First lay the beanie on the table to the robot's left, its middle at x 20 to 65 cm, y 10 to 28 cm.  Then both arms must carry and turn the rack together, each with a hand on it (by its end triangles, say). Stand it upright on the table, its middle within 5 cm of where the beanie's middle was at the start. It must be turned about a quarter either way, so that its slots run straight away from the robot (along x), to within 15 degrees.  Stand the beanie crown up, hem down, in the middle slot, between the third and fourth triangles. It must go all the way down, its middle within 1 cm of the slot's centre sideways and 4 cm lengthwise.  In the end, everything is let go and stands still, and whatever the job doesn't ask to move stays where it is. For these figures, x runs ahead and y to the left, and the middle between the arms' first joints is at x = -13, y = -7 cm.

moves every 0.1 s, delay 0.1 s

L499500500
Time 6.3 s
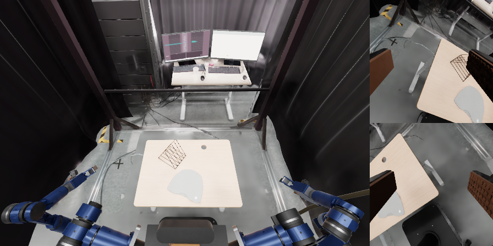C548 R626714332500584554578534447076 L366712352500563578587462531076

L496499500499500502500
L492497501499499503500
L487495501499499505500
L484492502499499506500
L482490503498499507500
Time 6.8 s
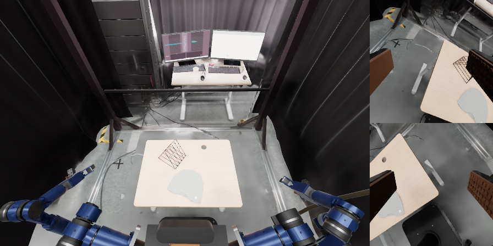C548 R626714332500584554578534447076 L362710353497563577588465532076

L480488504497499508500
L479486506497499510500
L480483508497500511500
L481480510497500511500
L485479513496501511500
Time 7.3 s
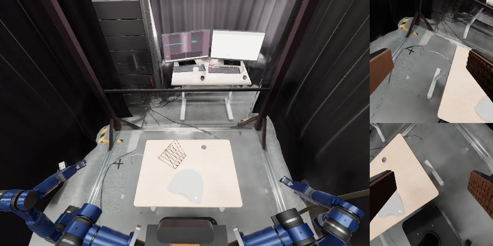C548 R626714332500584554578534447076 L350702357485565575592481535076

L489478517495502512500
L494479521495503512500
L501479525494504512500
L507483529493505512500
L515488534493506512500
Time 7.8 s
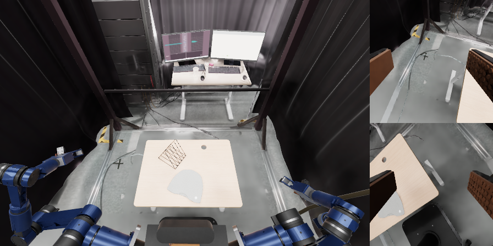C548 R626714332500584554578534447076 L346689369475566570595503531076

L523495538492507511500
L531503541490508511500
L538511543490509510500
L546522543490510508500
L551534542488510507500
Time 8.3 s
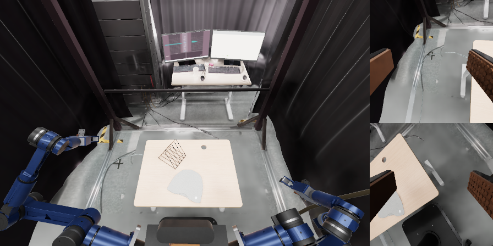C548 R626714332500584554578534447076 L360689391472572564596524515076

L555545538487510506500
L559556533487511504500
L563566527487511503500
L565575519486510502500
L565583509485510501500
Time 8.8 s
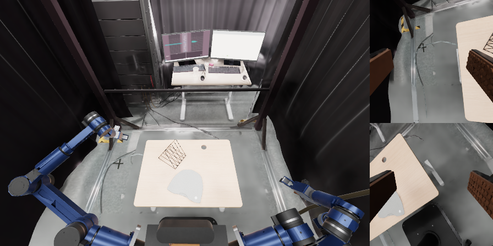C548 R626714332500584554578534447076 L391715411478583552595531492076

L566586500486509500500
L563589490486508499500
L561590480485508498500
L559588472485507498500
L556585465486506497500
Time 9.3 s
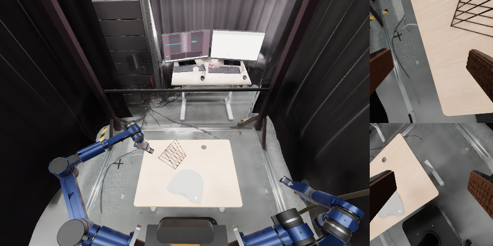C548 R626714332500584554578534447076 L424760410487594532593523470076

L553579459487505496500
L548571455488504497500
L545564453488504497500
L539555454489503497500
L534546456491503497500
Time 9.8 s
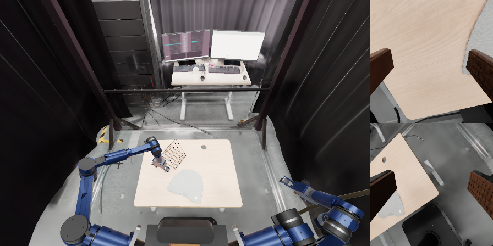C548 R626714332500584554578534447076 L450798391495599512591509460076

L529538461492502497500
L522529467493501498500
L515520474495501499500
L509512484
L504505491
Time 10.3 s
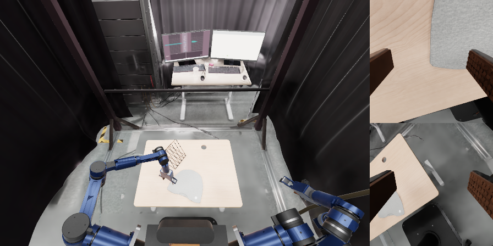C548 R626714332500584554578534447076 L462813376499600502590501457076

L501502494
L500502495
L501501495
L501501496
L501501497
L500501498
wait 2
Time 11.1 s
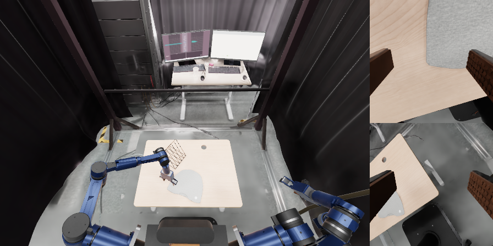C548 R626714332500584554578534447076 L463814375499600501591501457076

hold
L500505500500500499485
L500511500500500499485
L500513500500500500474
L500512500500500500485
L500507499500501500492
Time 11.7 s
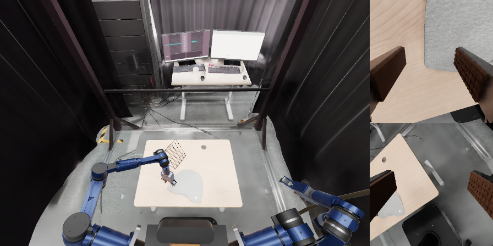C548 R626714332500584554578534447076 L463818374500600501591500458050

L500507499500501500495
L500509500500500500495
L500508500
L500507500
L500507500
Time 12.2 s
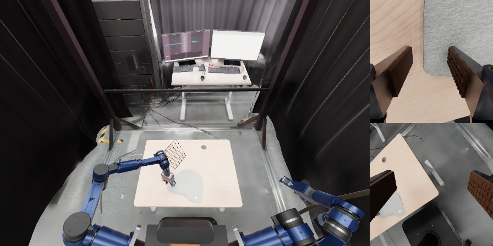C548 R626714332500584554578534447076 L463823374500600501590500457040

L500505499
L500502499500500500461
L500500500500500500461
L500500500500500500474
L500500500500500500492
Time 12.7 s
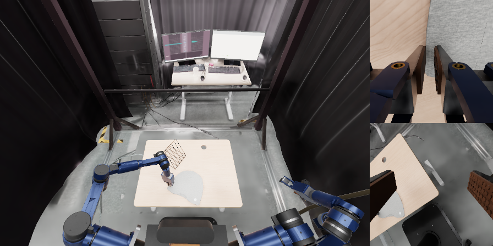C548 R626714332500584554578534447076 L463824375500600501590500457009

L500500500500500500493
L501500500500500500493
L500500500500500500493
L500494500
L500488500
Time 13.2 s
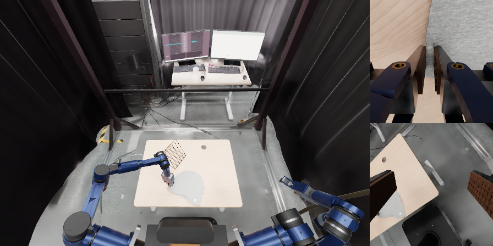C548 R626714332500584554578534447076 L463824374500600501590500457008

L500486501
L500486501
L500492501
hold
hold
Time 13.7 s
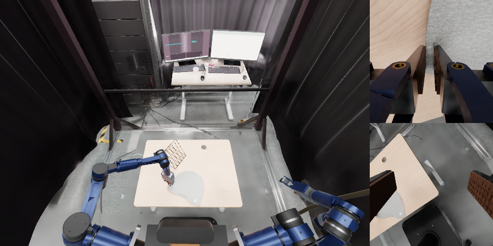C548 R626714332500584554578534447076 L464819374501600501590500457008

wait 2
R495500504502499505490 L496500498
R491499509504497510490 L493500496500498500493
R491499508503497509493 L493500497
R490500508503497510490 L493500496500499500493
R490499510504497511490 L492500496500498500493
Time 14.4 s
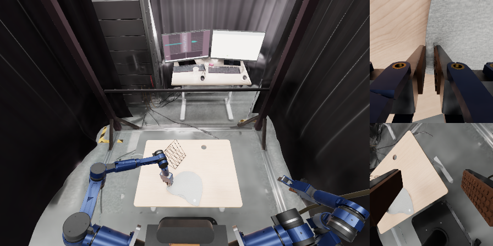C548 R623714335489581557575545452064 L461818373500600501591500459008

R491499508504497510493 L493501497
R491499508504497509490 L492500496499498500493
R490498510504497511491 L492500495499497500493
R492499508503497510493 L493500497
R491499509503497510490 L492500497500499500493
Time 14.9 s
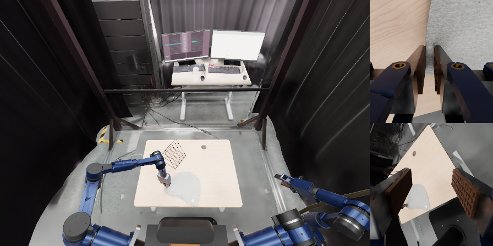C548 R618713340471573562567562460046 L457818370500600500593500462008

R490499510504497511490 L492500496501498500493
R492500508504498509494 L493500496
R491499509504498510490 L493500496500498500493
R490499510504497511490 L492500496
R491499508503497509493 L492500497500499500493
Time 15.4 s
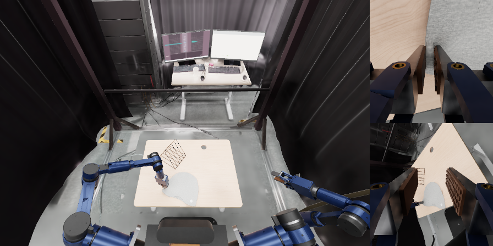C548 R613713345455561565556576468029 L453818368500600501594500465008

R491500508503498509490 L492500497500498500493
R491501510504498511491 L492500496500497500493
R491500509503498510494 L493500497
R490499508503497509500 L492500497500499500493
R490501509503497509500 L491500496500498500493
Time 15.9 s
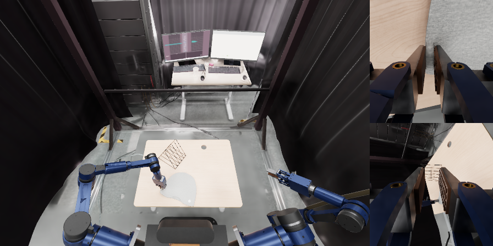C548 R608712350442547566543587476016 L449818366500600501595500469008

R491501508502498509500 L493501497
R490501507502498508500 L493501497500498501493
R489502508503498508500 L492500496
R490502507502498508500 L493500497500498500493
R490503506501498507500 L492500497
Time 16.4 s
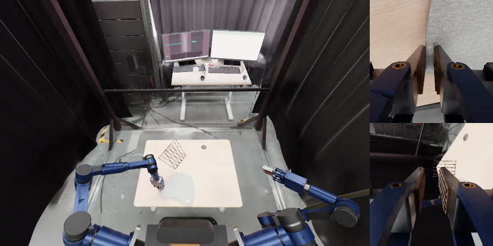C548 R603713355433534566530594482016 L445818364500600501596500472008

R489503507502498507500 L491500497500498500493
R490502506502498507500 L492500497
R490503505501498507500 L493500497500498500493
R488503506501498507500 L492500497
R489502505501498506500 L492500497500498500493
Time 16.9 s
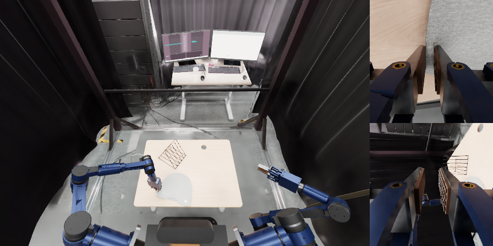C548 R598714358427523564518597485016 L441818363500600501597501476008

R489502505501497507500 L492500497
R488503506501496509500 L492500497500498500493
R489502505500496508500 L492500497
R489501504500495508500 L492500497500498500493
R487501505501494510500 L491500497500497500493
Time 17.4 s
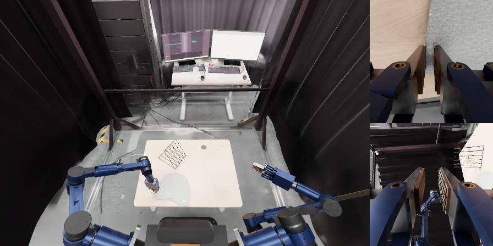C548 R592716361421511560505599487016 L437818361500600501598500479008

R489501504500495508500 L493500497
R490500504500494510500 L491500497500498500493
R489499505500492513500 L489500496
R489499504500491514500 L488500496500498500493
R491497503500491514500 L488500497
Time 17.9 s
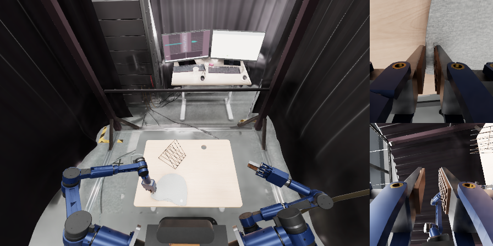C548 R586716363413494549486598487016 L432818359500600501599500483008

R493497503500491513500 L488500496500498500493
R493497503500491513500 L487500496500497500493
R494497503500491514500 L487500496
R495496502500492514500 L488500497500498500493
R495496502499492514500 L488500497
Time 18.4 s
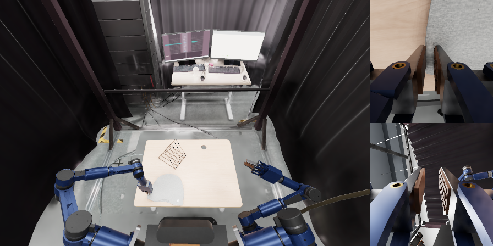C548 R582714365411471534464592483016 L425818357500600501599500487008

R495497502500491514500 L487500497500498500493
R496497502500491514500 L488501496
R497497502499492514500 L488501496500498500493
R498497502499492515500 L487500497500497500493
R499497502500492515500 L487501497
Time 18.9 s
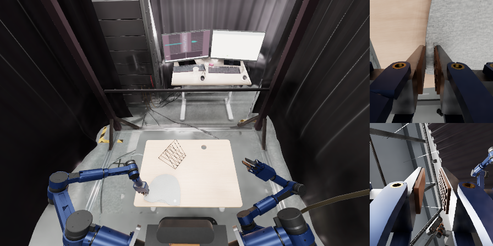C548 R580712366417448521444579475016 L419819355500600501600500491008

R499498503500492514500 L488502497500498500493
R500498503499492513500 L488501497
R500499501500496508500 L493501498
R500499501500496507500 L494502499500499500493
R500499502499494510500 L492502499500498500493
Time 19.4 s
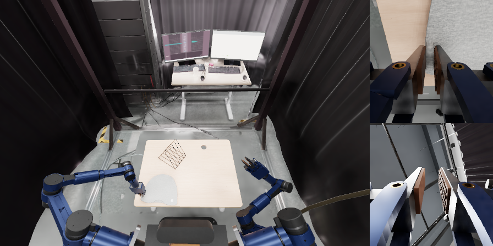C548 R580711367429430511431564466016 L413819353500600501600500494008

R500499502500495509500 L492502498
R501500502500496508500 L493502498
R501500502499496508500 L493502499500499500493
R500500502499496508500 L493502499
R500500501500497506500 L494502499500499500493
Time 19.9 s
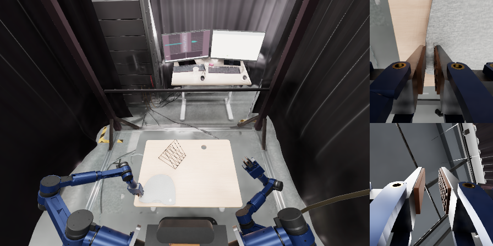C548 R580710368441420506425552460016 L409820353500600501600500496008

R501500501500497505500 L495502499
R501501502499497506500 L496502499
R501501502499497505500 L496502499500499500493
R501500501500497504500 L497502499
R501500501500498504500 L497502499
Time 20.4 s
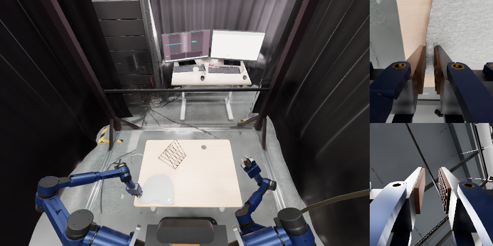C548 R580711369449414504422544455016 L407821352500600501600500497008

R500501501500498504500 L497502499
R500501500500499503500 L497501500
R500500501499499503500 L498501500
R500500501499498503500 L498501500500499500493
R500500500500498502500 L498501500
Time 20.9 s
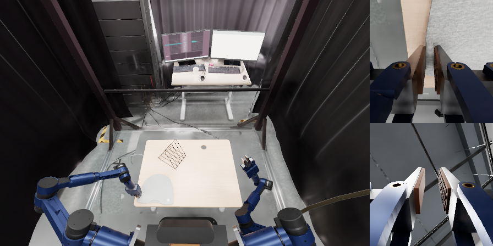C548 R581711369455411503421539453016 L406822352500600501600500498008

R501501501500499502500 L498501500
R501501501500499503500 L498501499
R500500501500499503500 L498501499
R500500501500499503500 L498501500
R500501501500498503500 L498502500
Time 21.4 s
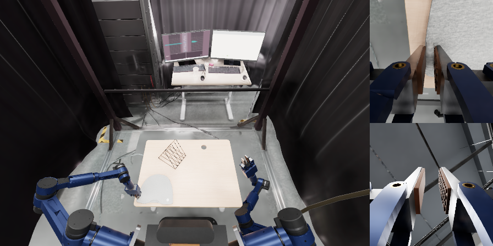C548 R581711370459409502420534450016 L405823352500600501600500499008

R500501500499498502500 L498502500
R501500500499499502500 L497501499500499500493
R501501501500499503500 L498501499
hold
hold
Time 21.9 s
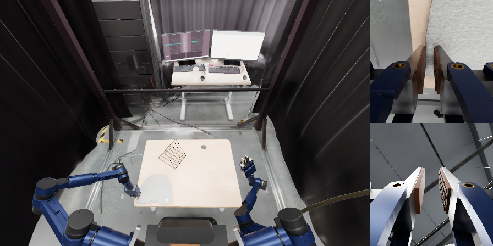C548 R581711370464407502420530448016 L404823351500600501600500499008

hold
hold
L500500500500500500517
L500500500500500500517
L500500500500500500514
hold
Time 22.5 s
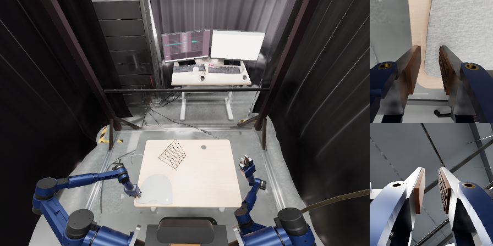C548 R581711370464407502420529448016 L404823351500600501600500499022

hold
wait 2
L500494500
L500488500
L500488501
L500488501
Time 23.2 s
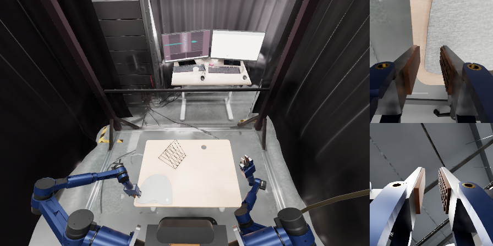C548 R581711370464407502420529448016 L404821351500600501600500500023

L500486501
L500486501
L500488501
L500494501
hold
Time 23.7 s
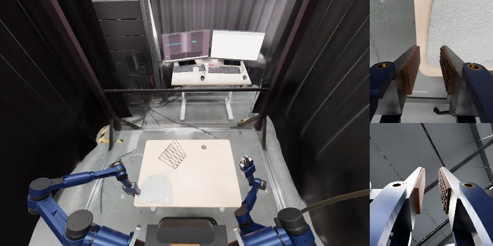C548 R581711370464407502420529448016 L404814352500600501600500500023

hold
hold
L500500503501502501500
L502502513503504502500
L505503527507508503500
L508503539511511505500
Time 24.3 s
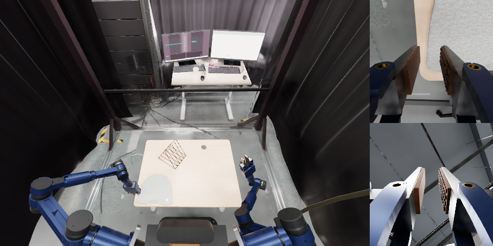C548 R581711370464407502420529448016 L404814356498600505600502495023

L514501550514513506500
L521496558517515507500
L528491563518516507500
L538485566519517506500
L543478566521516506500
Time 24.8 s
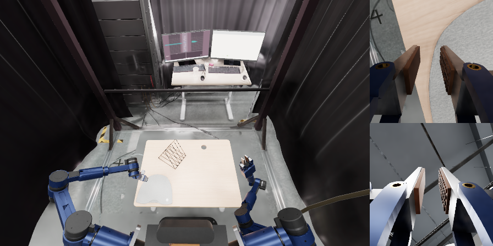C548 R581711370464407502420529448016 L414812387491593536594520472023

L548473561521515505500
L551470554519515504500
L548469545517512503500
L542471534515510502500
L534477524511508501500
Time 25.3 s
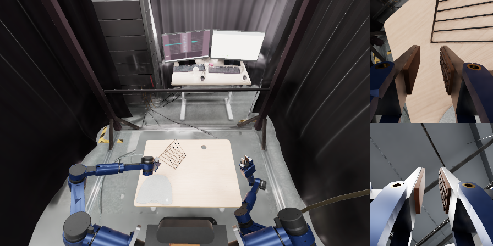C548 R581711370464407502420529448016 L438796417497573569582541460023

L520487513506504501500
L507495504
hold
hold
hold
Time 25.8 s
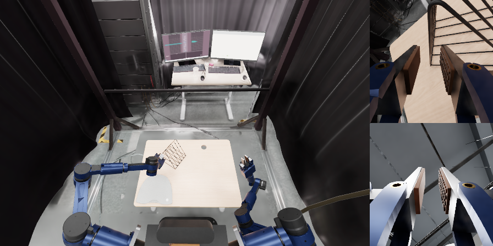C548 R581711370464407502420529448016 L445791422500567574579545459023

hold
R501498503500501502500
R505495513499502509500
R510492525498503517500
R513492536496504524500
R513497547492505529500
R509505555488504532500
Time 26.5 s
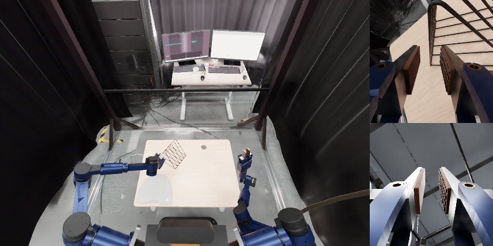C548 R586708383494401509412501453016 L445791422500567574579545459023

R502512559485501531500
R491521561482498530500
R478527559481496527500
R469528554481494523500
R465526544483493517500
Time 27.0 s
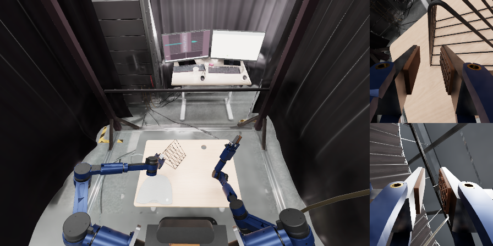C548 R582719416545420541428441463016 L445791422500567574579545459023

R467521531486493512500
R480512517492496507500
R492504505498499502500
hold
hold
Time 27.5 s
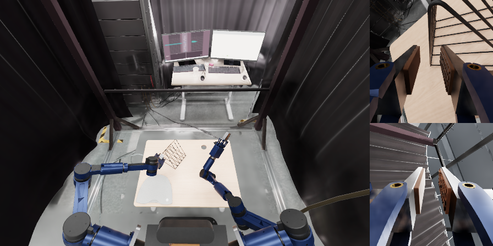C548 R570727427552437557441425470016 L445791422500567574579545459023

hold
hold
R501503504499499501500
R504513515496497506500
R507526529492495512500
R506540540489492517500
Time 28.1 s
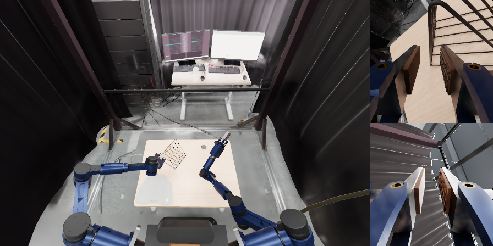C548 R571731432554443562447420473016 L445791422500567574579545459023

R503554548486489522500
R497565552484487527500
R484573549482486531500
R470577542481485534500
R453578532481484536500
